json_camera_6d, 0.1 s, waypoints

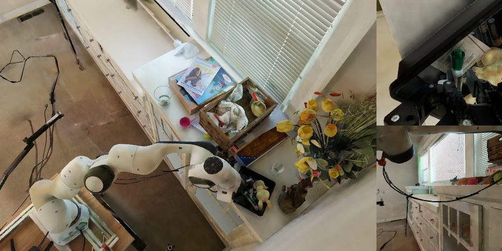R 258 305 1195, 50 48 72, 79 -59 -15, 24. Camera 1245, 0 -45 -89
{"arm": {"position": [0.258, 0.305, 1.195], "rotation": [-0.356, -0.645, 0.676, 0.792, -0.593, -0.149], "gripper": 0.024}}

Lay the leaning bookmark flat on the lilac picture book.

{"arm": {"position": [0.254, 0.304, 1.182], "rotation": [-0.352, -0.645, 0.679, 0.793, -0.590, -0.149], "gripper": 0.026}}
